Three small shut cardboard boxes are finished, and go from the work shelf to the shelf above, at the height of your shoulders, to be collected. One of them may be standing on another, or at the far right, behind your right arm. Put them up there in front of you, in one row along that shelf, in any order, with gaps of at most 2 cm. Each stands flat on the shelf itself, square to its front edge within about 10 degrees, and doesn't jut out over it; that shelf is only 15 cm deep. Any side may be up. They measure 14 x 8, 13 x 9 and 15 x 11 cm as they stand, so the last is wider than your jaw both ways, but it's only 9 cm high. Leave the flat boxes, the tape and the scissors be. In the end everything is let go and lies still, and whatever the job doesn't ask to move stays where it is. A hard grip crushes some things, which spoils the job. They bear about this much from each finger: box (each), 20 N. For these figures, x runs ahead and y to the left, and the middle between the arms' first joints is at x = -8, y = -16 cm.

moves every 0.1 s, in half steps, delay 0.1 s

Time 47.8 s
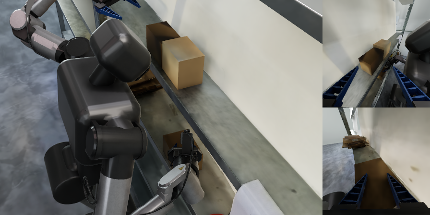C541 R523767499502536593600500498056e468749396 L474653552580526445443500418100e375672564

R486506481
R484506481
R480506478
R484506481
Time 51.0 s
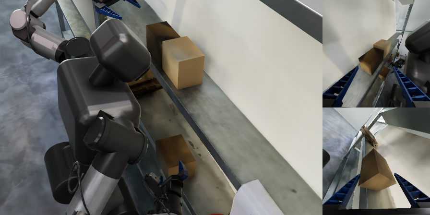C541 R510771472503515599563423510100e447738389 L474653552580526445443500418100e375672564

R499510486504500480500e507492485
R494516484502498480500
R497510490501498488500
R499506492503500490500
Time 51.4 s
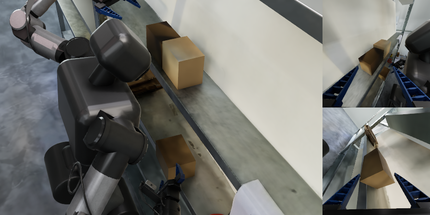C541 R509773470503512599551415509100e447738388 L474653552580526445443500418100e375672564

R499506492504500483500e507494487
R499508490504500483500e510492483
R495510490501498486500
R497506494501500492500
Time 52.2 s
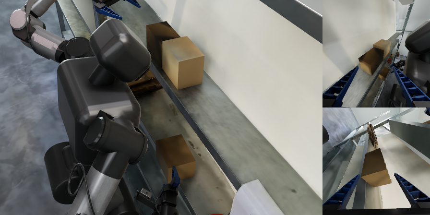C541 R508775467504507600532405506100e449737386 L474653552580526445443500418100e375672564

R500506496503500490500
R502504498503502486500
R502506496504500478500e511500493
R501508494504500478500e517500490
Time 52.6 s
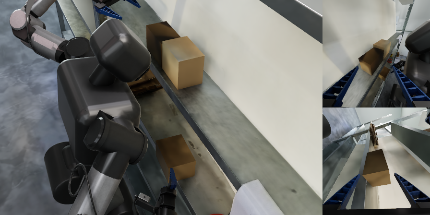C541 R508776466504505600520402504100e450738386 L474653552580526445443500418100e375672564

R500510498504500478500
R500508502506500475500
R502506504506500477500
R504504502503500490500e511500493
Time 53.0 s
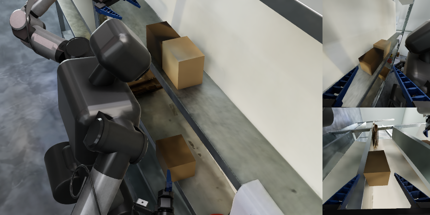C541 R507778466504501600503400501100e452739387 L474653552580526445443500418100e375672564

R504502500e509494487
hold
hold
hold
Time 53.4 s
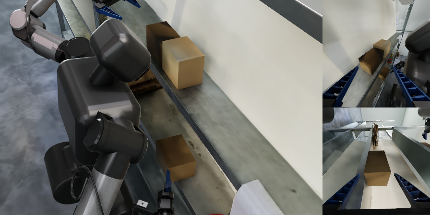C541 R507778466504500600500400500100e453739386 L474653552580526445443500418100e375672564

hold
R503500512
R504500524498502498500
R503498532
R500496522
R500498520e507498493
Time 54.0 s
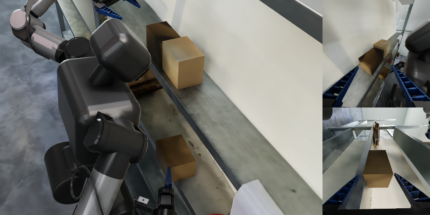C541 R508779470505501600499400501100e453740387 L474653552580526445443500418100e375672564

R500498524e509498493
R498498524
R500498522
R500498520
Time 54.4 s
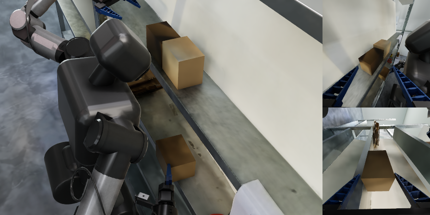C541 R508779474505501600499400501100e454740387 L474653552580526445443500418100e375672564

R500496520
R502498518
R502498518
R502498516
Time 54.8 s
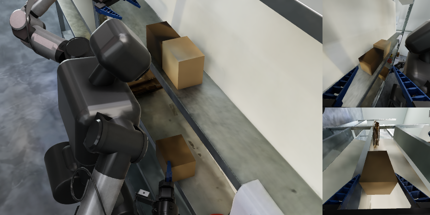C541 R509779477505501600499400501100e455741388 L474653552580526445443500418100e375672564

R499496514
R499496512
R501498512
R501498512
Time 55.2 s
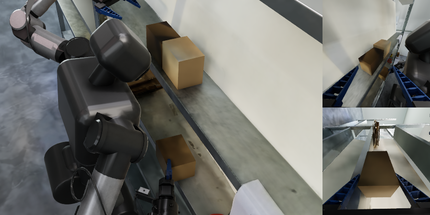C541 R509779480505501600499400501100e455741388 L474653552580526445443500418100e375672564

R501498512
R499498512
R501498512
R501498512
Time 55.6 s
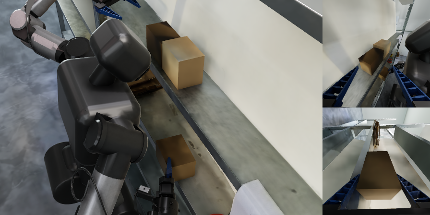C541 R509779482505501600499400501100e455742389 L474653552580526445443500418100e375672564

R501496512
R499496512
R501498512
R501498510
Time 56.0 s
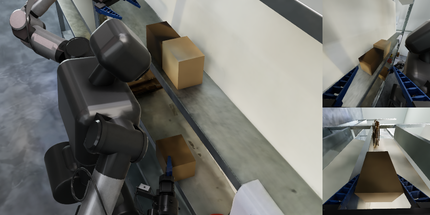C541 R509779484505501600499400501100e455742390 L474653552580526445443500418100e375672564

R501498506502500500495
R500498504502500500495
R500498502500502502491
R500498502500502502491
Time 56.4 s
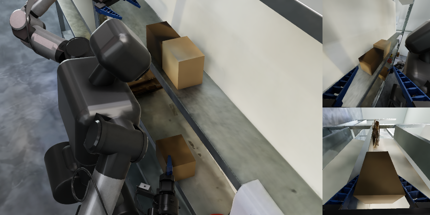C541 R509779484505501600499400501095e455743390 L474653552580526445443500418100e375672564

R498498502500500500491
R498500502500500500491
R500500500500500500491
R500500500500500500491
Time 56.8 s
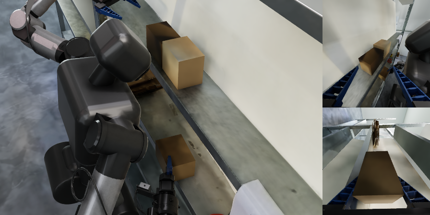C541 R509778485505501600500400501088e455743390 L474653552580526445443500418100e375672564

R500500500500500500495
R500500500500500500495
R500500500500500500495
R500500500500500500506
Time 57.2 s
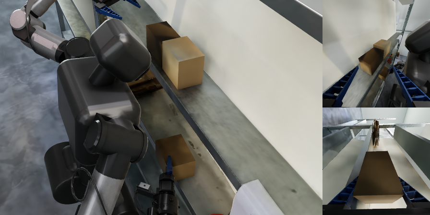C541 R509778485505501600500400501087e455743390 L474653552580526445443500418100e375672564

hold
hold
R499474488500502502500
R496448476501502506500
R504436441501508514500
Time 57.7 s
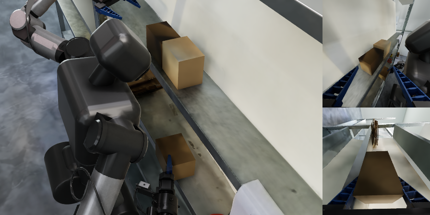C541 R509775484506500600501400500087e453741389 L474653552580526445443500418100e375672564

R512438416502512522500
R515440404503514526500
R515438406505514526500
R515438406505514526500e459444476
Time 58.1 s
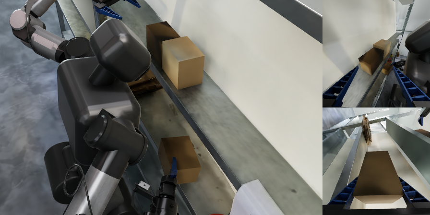C541 R512762468515498599517402496087e447730380 L474653552580526445443500418100e375672564

R515438406505514526500e460442482
R515436406504518524500
R511438406504518524500
R507440407505518526500
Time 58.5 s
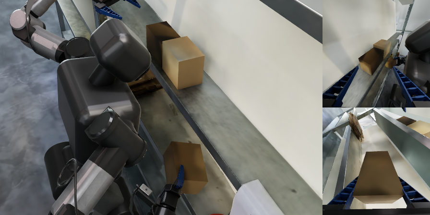C541 R515748449526497596535407488087e439718376 L474653552580526445443500418100e375672564

R507440407503518526500
R505438405502518524500
R503438405502518524500
R499440406501522526500
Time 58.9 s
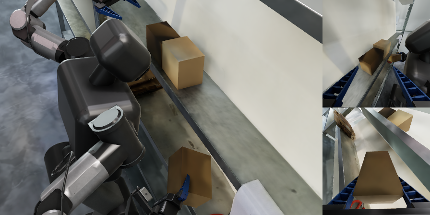C541 R517735430539499592549415478087e432702374 L474653552580526445443500418100e375672564

R497442406499524526500
R493440406499526526500
R491440404497526528500
R489440405497528526500
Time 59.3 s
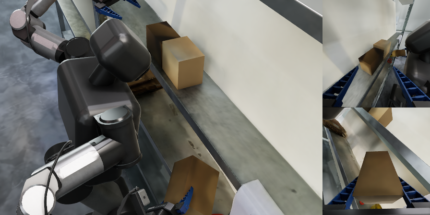C541 R516722411554507584559426468087e426685377 L474653552580526445443500418100e375672564

R489440405496530524500e476430539
R489436409496530524500e478436540
R491428410498530522500
R492418422498530518500
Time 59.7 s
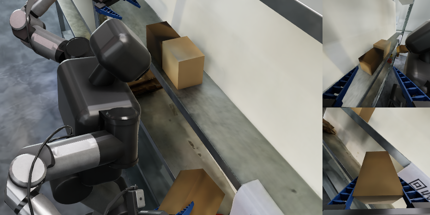C541 R514709392568518571564438455087e422670384 L474653552580526445443500418100e375672564

R491410433500528516500
R491400453501522514500
R491394469501520510500e492460545
R500392498503510508500e492474537
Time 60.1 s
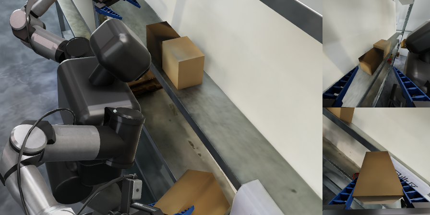C541 R513690380577525558561446442087e422657391 L474653552580526445443500418100e375672564

R508390517502502502500
R522398540504490502500
R529406551504484502500
R539420565504476504500e526488473
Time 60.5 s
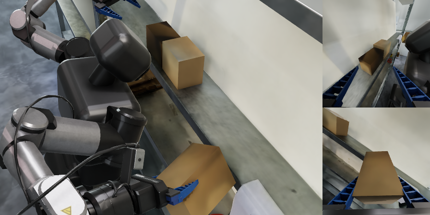C541 R515668385576524560563450440087e423651396 L474653552580526445443500418100e375672564

R543428572505472506500e532498457
R529456545502480500500
R510486515500492498500
hold
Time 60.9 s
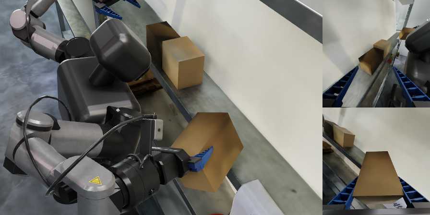C541 R522657395566524571572453449087e428648391 L474653552580526445443500418100e375672564

hold
hold
R511502509502496504500e507502489
R533510531507488509500e523510464
R561516566512476515500e546522435
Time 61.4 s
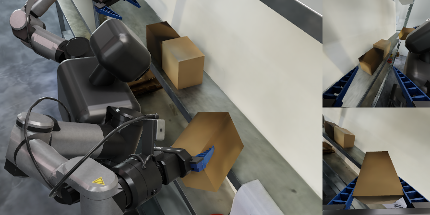C541 R523657396565525572574455449087e430649388 L474653552580526445443500418100e375672564

R571514606514466517500e568532415
R566502636514460515500e586538411
R545486650511458511500e597538420
R523474648507460507500e596534436
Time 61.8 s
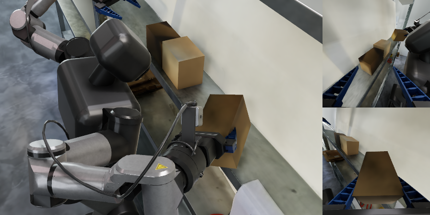C541 R537659418544524586588470463087e443655374 L474653552580526445443500418100e375672564

R504470624504468502500e582526456
R494478581502480498500e550516477
R493490535502492498500e519508492
R497498508
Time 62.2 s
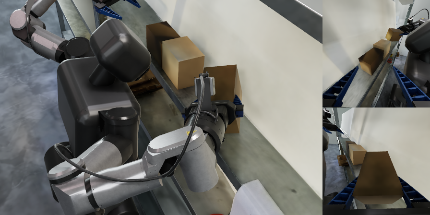C541 R539655438527522594594473479087e457659365 L474653552580526445443500418100e375672564

hold
hold
hold
R500500504500498502500e510500499
R501502512498490504500e529500493
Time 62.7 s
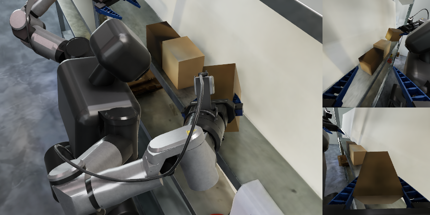C541 R538655439527522594594473480087e459660365 L474653552580526445443500418100e375672564

R502506524499480508500e559504488
R502508536497472510500e585506486
R502510544495468513500e605508490
R501510552493464515500e619508500
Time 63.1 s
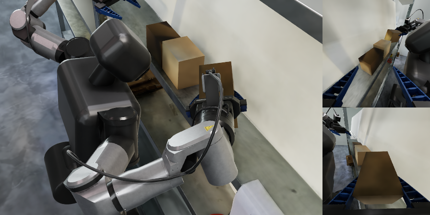C541 R539657444511525596598479495087e471661363 L474653552580526445443500418100e375672564

R498512560491460515500e628508513
R496514565489460515500e627506526
R494512563487464513500e618504537
R494512559487468511500e603502544
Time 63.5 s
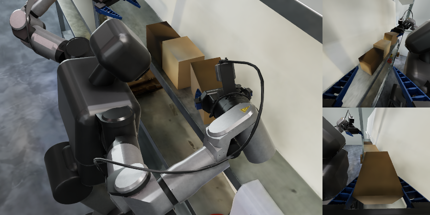C541 R538660456482532593597491522087e495662366 L474653552580526445443500418100e375672564

R491510553489472509500e585500546
R492508543491480507500e562498538
R495504527494488503500e535498525
R499502510e515500511
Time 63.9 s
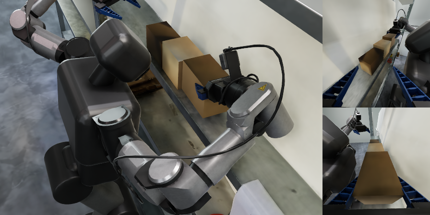C541 R536663465465537586592499539087e511662374 L474653552580526445443500418100e375672564

hold
hold
hold
hold
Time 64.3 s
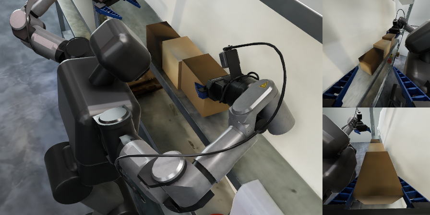C541 R536663466463538585592499540087e512662375 L474653552580526445443500418100e375672564

R498504502
R498508504
R498510504
R498508502498502502500
R498506502
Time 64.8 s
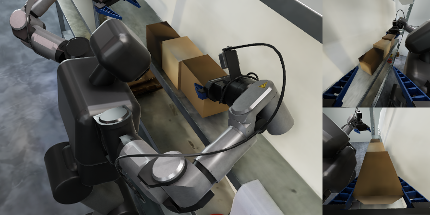C541 R536664467463538585592500540087e512662375 L474653552580526445443500418100e375672564

R498508502
R498510502
R500510502
R500508500
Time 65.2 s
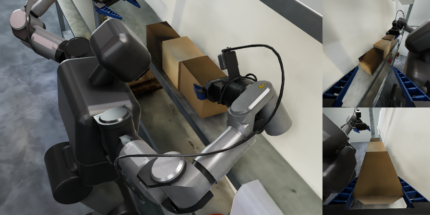C541 R536666468463538585592501539087e512662374 L474653552580526445443500418100e375672564

R500508500
R500508500
R500508498
R500510498
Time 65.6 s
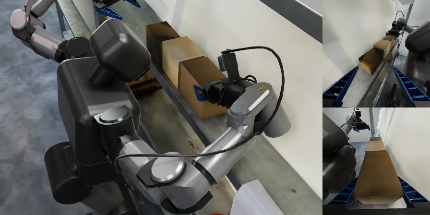C541 R536667468463538585592500539087e511662374 L474653552580526445443500418100e375672564

R500512498
R500500500
hold
hold
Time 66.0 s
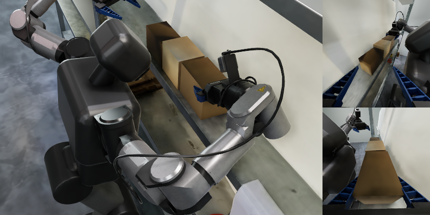C541 R536667468464538585592501539087e511662374 L474653552580526445443500418100e375672564

hold
hold
R500502500502500500514
R500502500502500500514
